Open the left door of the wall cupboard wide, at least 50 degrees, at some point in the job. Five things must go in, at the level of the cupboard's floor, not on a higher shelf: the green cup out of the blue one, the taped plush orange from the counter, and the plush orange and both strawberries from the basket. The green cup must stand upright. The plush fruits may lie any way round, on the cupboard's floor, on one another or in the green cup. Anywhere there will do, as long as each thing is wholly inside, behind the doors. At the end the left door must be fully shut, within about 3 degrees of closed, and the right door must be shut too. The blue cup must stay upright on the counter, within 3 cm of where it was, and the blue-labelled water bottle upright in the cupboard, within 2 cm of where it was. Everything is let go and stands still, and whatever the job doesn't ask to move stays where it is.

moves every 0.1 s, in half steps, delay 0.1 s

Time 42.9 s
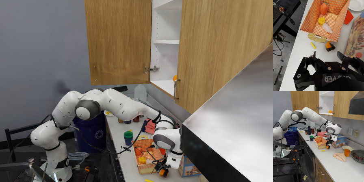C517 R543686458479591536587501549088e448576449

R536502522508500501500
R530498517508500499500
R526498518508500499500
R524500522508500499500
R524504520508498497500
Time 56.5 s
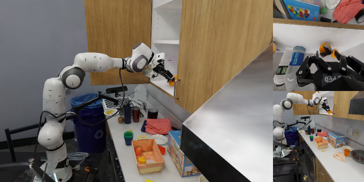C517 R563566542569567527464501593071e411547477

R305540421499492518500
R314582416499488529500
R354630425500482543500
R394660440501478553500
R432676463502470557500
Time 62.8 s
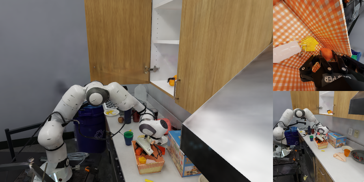C517 R506701520454583532432444548045e445570479

R556386463
R558352461496508491490
R552334462491516483490
R531320478485532474490
R507312495482542469490
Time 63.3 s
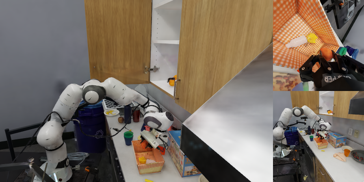C517 R516684517457583536432444548045e443567475

R492310501484548466490
R484312503490550465490
R486314501494548467490
R491318496496546466490
R501322492498544468490
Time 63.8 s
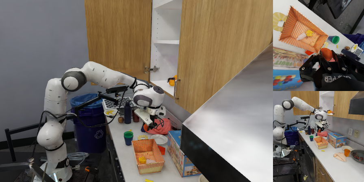C517 R520649517483591538437461567045e419549473

R507322493500542467490
R509322492500540467490
R513322492500540467490
R515322491498540466490
R516322487495540462490
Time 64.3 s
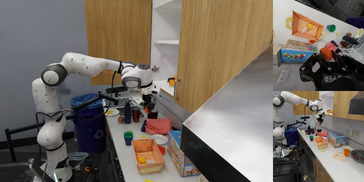C517 R523611516514591540450471582045e396542470

R517320483491540459490
R521316480490540455490
R535316477486542448490
R546318475483542442490
R587364488483536450490
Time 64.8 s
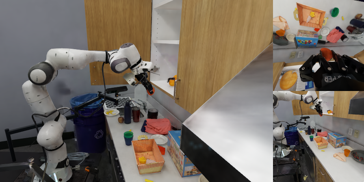C517 R527578515546584530464487592045e382541470

R622406502487528460490
R657458516491518475490
R685492525496512487490
R690518529499508492490
R684528530501506494490
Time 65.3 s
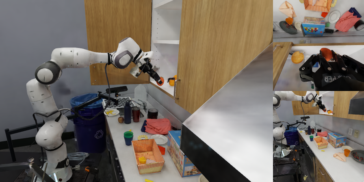C517 R545567517564575517474500597045e390541473

R645530525501506494490
R605526518501506494490
R563504511501506494490
R532488506499504494490
R515484503499504494526
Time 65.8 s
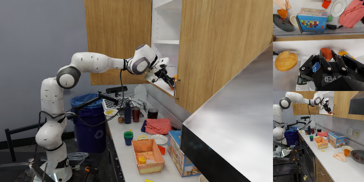C517 R566575520564575518475499597045e411546474

R511486502497504494526
R511486502497504494526
R511486502497504494519
R509488503499504496507
R509490504
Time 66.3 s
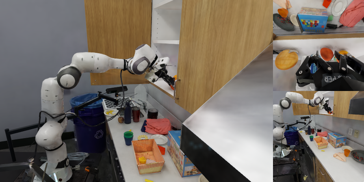C517 R566575520565574517475500597071e412546474

R507494503
R507498503
R505502503
hold
hold
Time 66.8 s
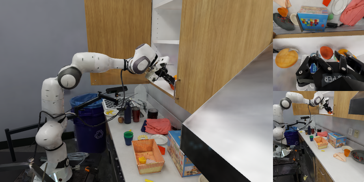C517 R567574521566573516476500597071e412546474

hold
hold
R499498496
hold
hold
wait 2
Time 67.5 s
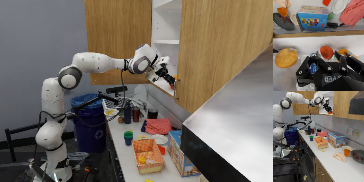C517 R568573521566573516476500597071e412546474

hold
R483484497
R470468491
R434448473
R401434457
R360458444500492502500
R330490439502484502500
R323556463504470499467
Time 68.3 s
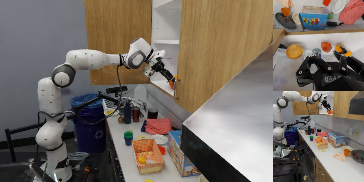C517 R559563517568571518476499597071e404544473

R329604488505458495467
R354646514509452492467
R375670527511452492484
R400680522509456494500
R419680515509462494500
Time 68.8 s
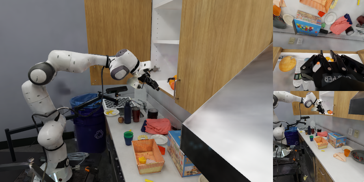C517 R536581518562569539450496587037e382541469

R440678503508468497500
R452674494508472497500
R466672492506476499500
R476674490506480499500
R470672503504484499500
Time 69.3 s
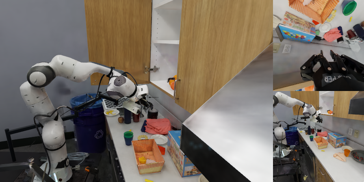C517 R526614519552566554433492574037e384541464

R462670517504488497500
R443660535504490497500
R427652548506492497500
R411640557506494497500
R401630561506496497500
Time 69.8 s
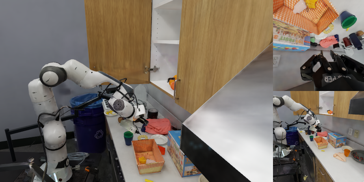C517 R518645525547563562427489567037e394541469

R392618568508496497500
R386608576508496497500
R388596577509498496500
R393586574509498496500
R413566556507500495500
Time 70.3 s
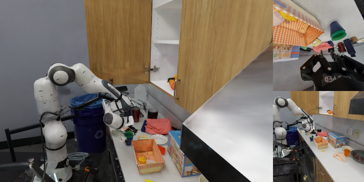C517 R499666539546560566425486565037e400543475

R432550541505500495500
R459528520
R477512506
R487500498
R489498496
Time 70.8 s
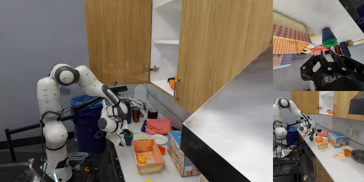C517 R490675546545558568424485563037e402544479

R489498496
R491496496
R495494495
R499490496
R501490496
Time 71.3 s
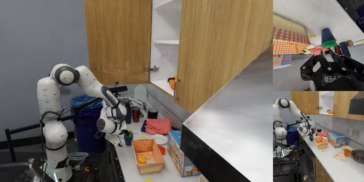C517 R489676546546557568424486564037e402544479

R502490498
R500492498
R500496500
hold
hold
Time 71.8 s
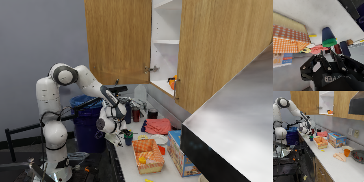C517 R489674546547556568425486564037e402543479

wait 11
R512514510
R524522520498500502500
R536542532
R548562542497500505500
R543570537
R536572530
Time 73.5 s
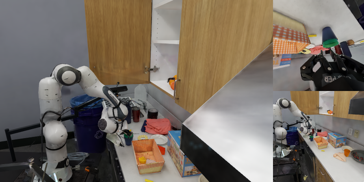C517 R492677549546557568424486564037e405545481

R526554520
R521534513
R516514507
R513502506
R511500506499500496463
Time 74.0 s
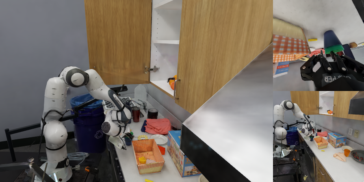C517 R494685551545559567425484564037e413549487

R511500504499500496463
R509502504500500498464
R507504503500500500480
R504506501
R502506500
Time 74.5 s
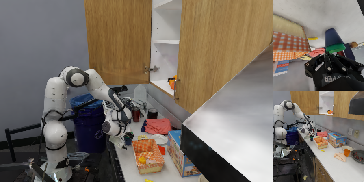C517 R495684552546558567424486564003e413549488

R502504500
R500504498
R500504498
R498504498
R498504498
R498504498
R495492497
R493480493
R493462493
R490444492
R490414492
R491384496
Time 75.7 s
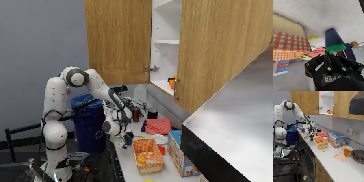C517 R496684552546558567425486564003e413549488

R489378498
R488384500
R484414499
R479446498
R477468496
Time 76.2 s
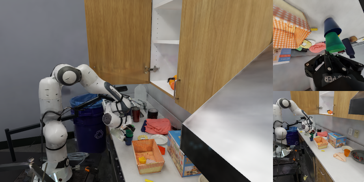C517 R498669552547558567425486565003e404545481

R477480494
R477480496
R479480496
R481478497
R485478497
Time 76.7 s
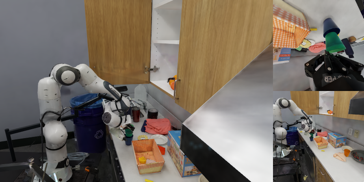C517 R497668552546559567425485564003e403544480

R489484498
R496492499
hold
R502506500
R504508501
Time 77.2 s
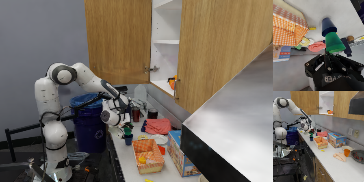C517 R495665551546558567425485564003e399543478

R504508501
R504506501
R504506501
R505506503
R505506503
R505506503
R505506503
R505504503
R507500503
R507498503
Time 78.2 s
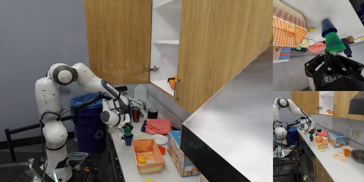C517 R494666551545559567425485564003e400543478

R505498503
hold
hold
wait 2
R504478491
R507456484
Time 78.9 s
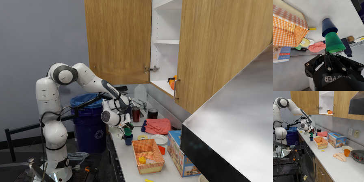C517 R495666551545559567424485564003e400543478

R529414479
R550376473501504496497
R572344471503506493497
R584328473503506493498
R584326473503506495497
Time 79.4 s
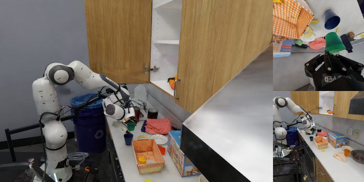C517 R503651550544559568424485563003e396542475

R581328473503508495497
R572328473503510495497
R564328472502512498497
R556324472502512498497
R546322471502512498497
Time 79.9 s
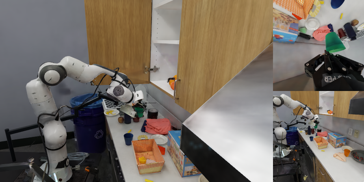C517 R518623548547558567425486565003e390541469

R536320473504512499497
R530320474504512499498
R521320472502514500497
R517320472502514502498
R503320471500518502498
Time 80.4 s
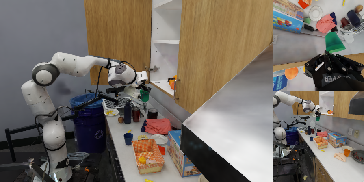C517 R527590544553557562431487571003e384541467

R492322467501522504497
R494332479499528504498
R501342492497532505497
R547396524497524505498
R593446552499516504497
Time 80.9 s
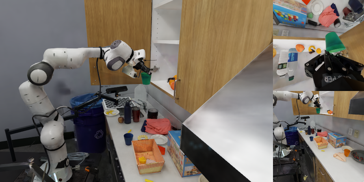C517 R528557541562558553443486581003e379541468

R637494571499508504497
R669522579
R670536577
R659536573
R619532554
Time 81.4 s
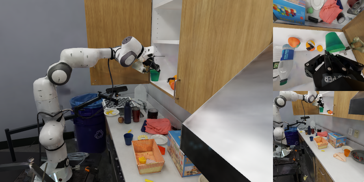C517 R548555553563561547450486585003e400543476

R584528540
R545510524
R519500513
R505500507
R503500504
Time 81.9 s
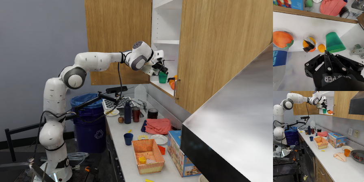C517 R561560559564560548450485585003e415548480

R503500504500500498529
R503502504500500498529
R503502504500500498529
R503500504500500498516
R502498502
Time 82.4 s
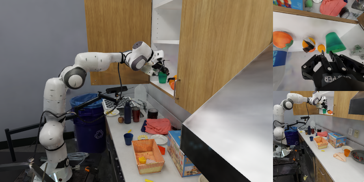C517 R561560559564560548449486585030e415548480

R502496502
hold
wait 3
R488482492
R475464484
R438446462
